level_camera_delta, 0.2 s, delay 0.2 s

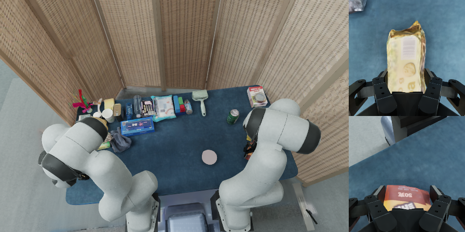R 435 1208 388, -24 85 -47, -91 -2 42, 74. L -524 1211 330, 33 94 7, 20 0 -98, 57. Camera 1253, -2 87 50, 100 3 0

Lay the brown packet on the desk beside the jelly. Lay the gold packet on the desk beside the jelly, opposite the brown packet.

R498490495499501498460 L511484499500500499499
